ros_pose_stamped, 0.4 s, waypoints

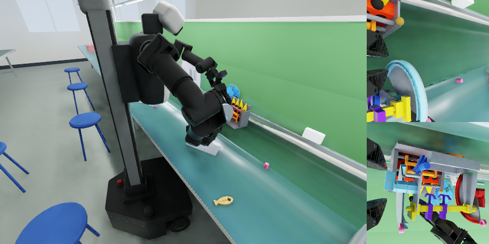R 391 -138 119, 77 63 -4, -1 8 100, 45. L 489 -28 155, 21 -72 -66, -98 -18 -12, 18. Camera -78 -940 647, 23 83 -51, 96 -27 0
right_pose: {position: {x: 0.3910, y: -0.1384, z: 0.1193}, orientation: {x: 0.288, y: 0.661, z: 0.616, w: 0.318}}
right_gripper: {position: 0.0450}
left_pose: {position: {x: 0.4889, y: -0.0285, z: 0.1555}, orientation: {x: 0.684, y: -0.603, z: 0.347, w: 0.220}}
left_gripper: {position: 0.0181}

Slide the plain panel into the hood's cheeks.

right_pose: {position: {x: 0.3402, y: -0.2749, z: 0.1198}, orientation: {x: 0.313, y: 0.619, z: 0.645, w: 0.319}}
left_pose: {position: {x: 0.4885, y: -0.0282, z: 0.1559}, orientation: {x: 0.684, y: -0.603, z: 0.346, w: 0.220}}
left_gripper: {position: 0.0178}
